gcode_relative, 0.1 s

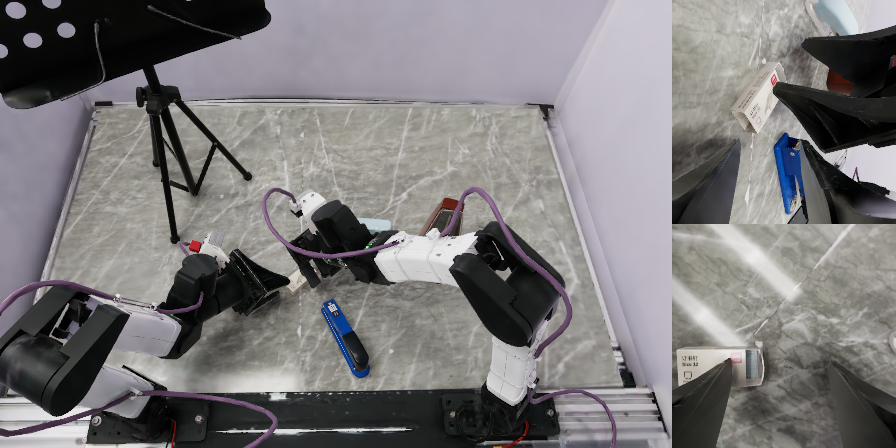R 306 18 33, 51 49 -70, 69 -73 -1, 75. L 240 95 48, 64 -62 -45, 13 -49 86, 47. Camera -183 8 952, 53 -3 -85, -2 -100 2

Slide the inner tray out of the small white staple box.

T1 G91 G1 X-0.1 Y-0.1 Z-0.4 A-0.1 B0.1 C0.0 S75.9
T2 G91 G1 X0.0 Y0.0 Z0.0 A5.0 B-4.9 C-4.1 S45.6
